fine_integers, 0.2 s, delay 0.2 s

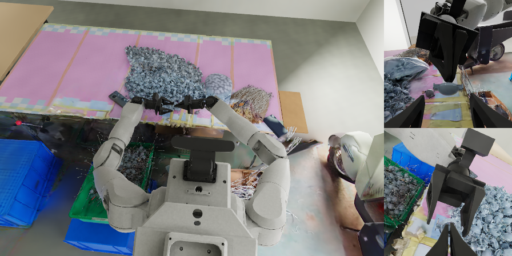R 666 154 128, 0 96 -28, 91 11 40, 2. L 672 186 107, -5 -100 1, -100 4 -9, 51. Camera -165 14 1214, 54 3 -84, 9 -100 2
66647,15368,12819,-11400,-17617,-13239,221,67203,18552,10710,11270,-12896,12441,5062

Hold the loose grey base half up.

66635,15368,12799,-11399,-17623,-13233,0,66971,17377,10925,11365,-12891,12347,5154
